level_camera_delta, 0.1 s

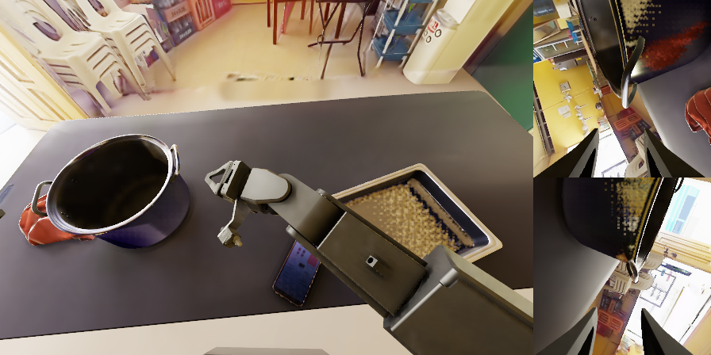R -114 364 228, -82 38 42, -45 -89 -5, 38. L -548 357 168, 51 36 78, -41 90 -15, 39. Camera 564, -2 84 55, 100 3 0

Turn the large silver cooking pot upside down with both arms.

R499499500500500500499 L506504500500501499501
